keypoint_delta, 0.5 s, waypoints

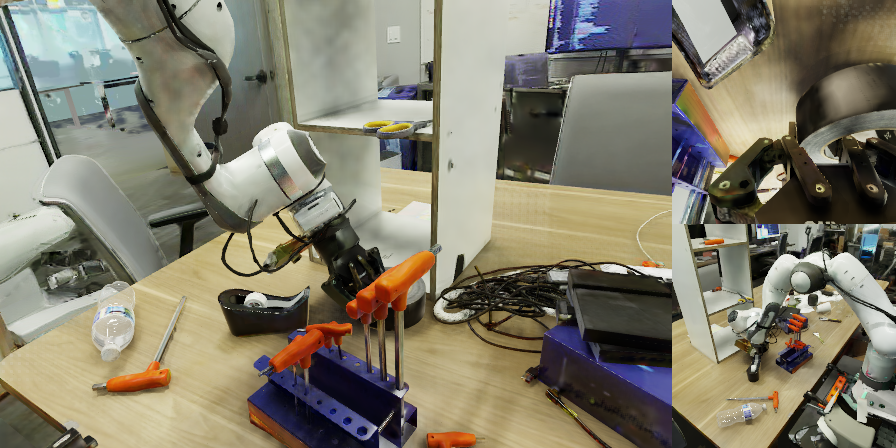R 35 430 587, 45 83 -34, 60 0 80, 32. Camera 473, -3 41 91, 100 8 0

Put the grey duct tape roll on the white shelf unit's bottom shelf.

R487469501518498522481498471
